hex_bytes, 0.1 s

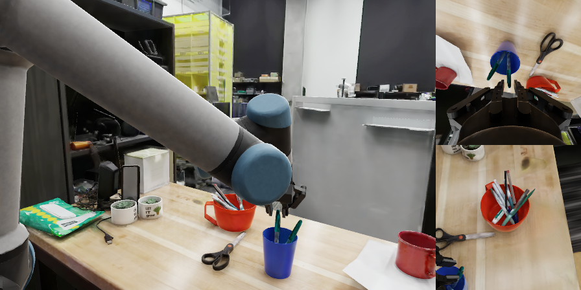R 147 277 640, 20 86 48, -94 3 34, 25. Camera 426, 0 19 98, 100 -2 0

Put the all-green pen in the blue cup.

70987F86178C892783B76
